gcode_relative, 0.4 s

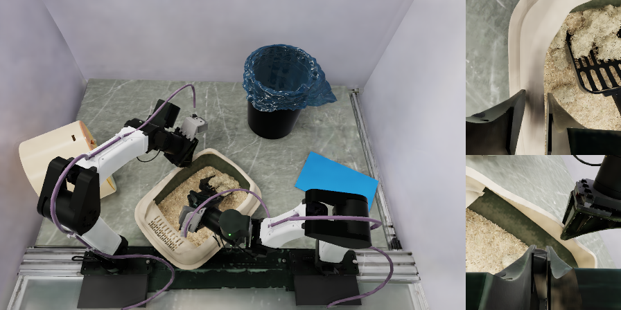R 160 90 152, 60 80 -8, 62 -39 68, 11. L 296 114 113, 24 -50 -83, -74 -65 19, 22. Camera -182 -1 965, 51 -3 -86, -1 -100 3

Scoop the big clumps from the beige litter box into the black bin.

T1 G91 G1 X18.2 Y-7.4 Z-2.2 A-0.6 B-0.6 C-1.5 S0.0
T2 G91 G1 X0.0 Y0.0 Z0.0 A0.0 B0.0 C0.0 S12.0
